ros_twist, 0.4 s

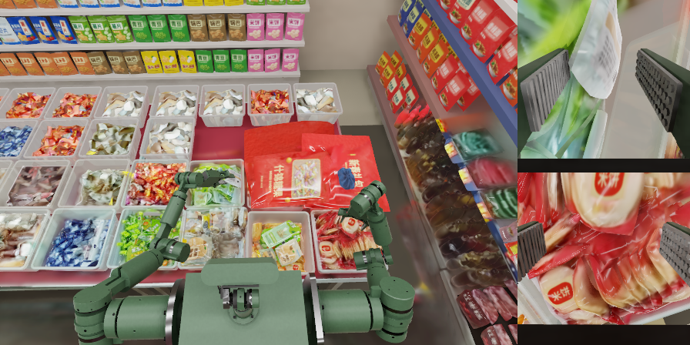R 383 -455 216, 5 -2 -100, -43 -90 0, 82. L 704 103 106, 44 -52 -73, 21 -73 65, 51. Camera -114 -35 1403, 55 -1 -83, -3 -100 0

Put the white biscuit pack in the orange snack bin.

right_twist: {linear: {x: 0.000, y: 0.000, z: 0.000}, angular: {x: 0.00, y: 0.00, z: 0.00}}
right_gripper: {position: 0.085}
left_twist: {linear: {x: 0.022, y: -0.044, z: -0.011}, angular: {x: 0.01, y: 0.01, z: 0.00}}
left_gripper: {position: 0.042}
